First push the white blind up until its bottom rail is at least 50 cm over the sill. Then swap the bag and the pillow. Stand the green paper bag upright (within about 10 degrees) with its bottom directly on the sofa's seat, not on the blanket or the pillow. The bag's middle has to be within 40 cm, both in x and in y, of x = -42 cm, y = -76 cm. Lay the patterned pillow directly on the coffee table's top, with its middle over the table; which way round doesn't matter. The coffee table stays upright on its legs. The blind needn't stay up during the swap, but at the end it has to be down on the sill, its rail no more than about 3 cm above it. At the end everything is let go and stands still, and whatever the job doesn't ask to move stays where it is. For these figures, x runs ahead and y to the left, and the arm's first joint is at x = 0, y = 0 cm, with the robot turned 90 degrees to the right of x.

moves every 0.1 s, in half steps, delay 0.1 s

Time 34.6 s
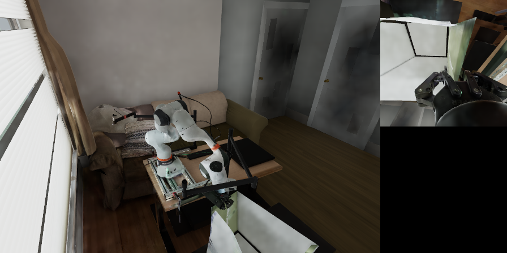C527 R557750473524596514439504579039e473618530

R500500500500500500462
R500500500500500500473
R500500500500500500483
R500500500500500500493
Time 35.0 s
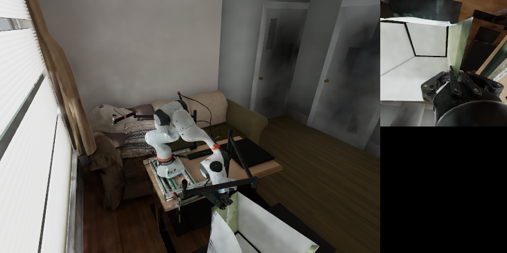C527 R557750473524596514439504579007e473618530

R502498498500502500493
R502498498500502500494
hold
hold
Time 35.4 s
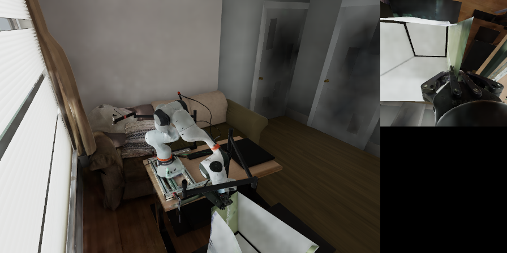C527 R557750473524596514439504579007e472618530

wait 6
R470466489500508500494
R439432480500518500494
R413426477500526500494
R399430483502530500494
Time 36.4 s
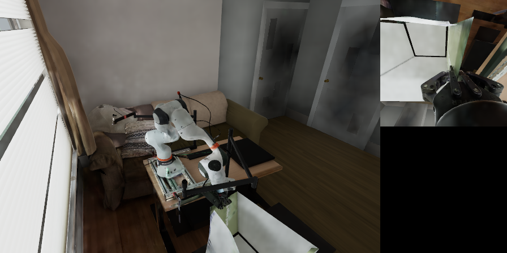C527 R552744469525596511444504583007e470615534

R396446493502530502494
R420466505502522502494
R422476504502522500494
R420480503504524500494
